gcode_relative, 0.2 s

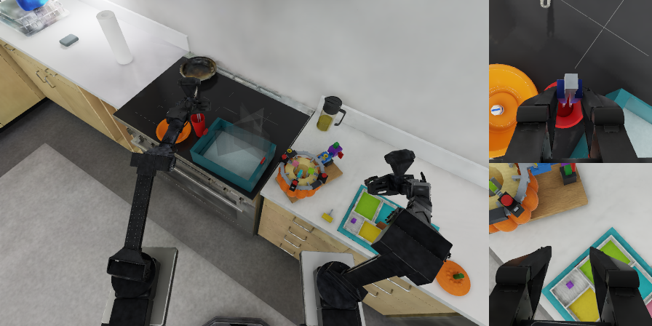R 340 -460 262, 60 15 -79, 25 -97 0, 41. L 719 223 176, 67 1 -74, 6 -100 5, 20. Camera -99 -23 1082, 51 2 -86, 5 -100 1

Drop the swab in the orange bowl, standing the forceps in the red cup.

T1 G91 G1 X0.0 Y0.0 Z0.0 A0.0 B0.0 C0.0 S39.8
T2 G91 G1 X-0.5 Y0.8 Z-0.8 A0.0 B0.0 C0.0 S16.7
